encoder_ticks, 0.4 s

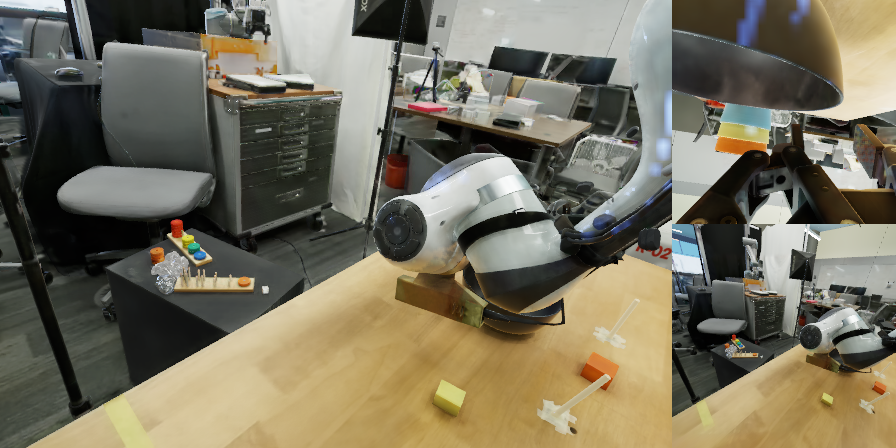R joints 4 51 -3 -94 -76 116 132, 661 -182 94, 10 -88 -46, 97 18 -15, 43. Camera 421 425 435, 63 -63 -46, -67 -74 10
2092,2633,2017,980,1179,3364,3550,43

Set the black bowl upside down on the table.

2103,2680,2005,1015,1167,3354,3574,44
